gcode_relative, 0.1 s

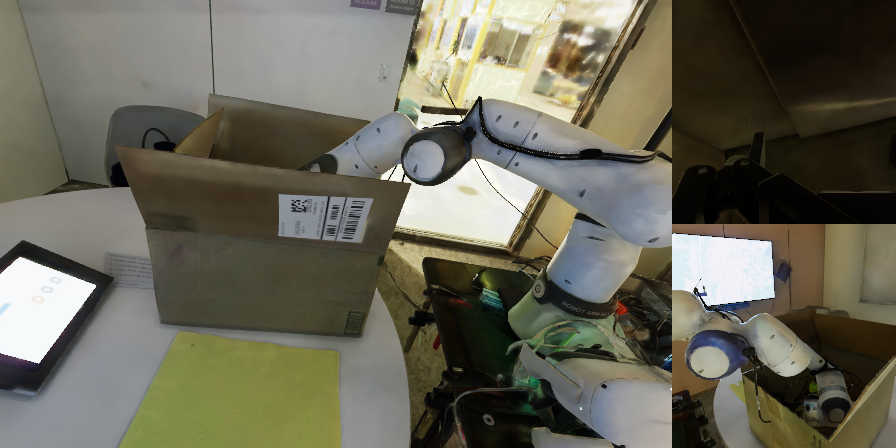R 401 -52 102, -77 64 -4, 14 23 96, 87. Camera 467 527 628, 1 -86 -52, -98 -10 15

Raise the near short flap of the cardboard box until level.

G91 G1 X-3.0 Y0.1 Z0.5 A-0.1 B-0.1 C0.2 S86.6
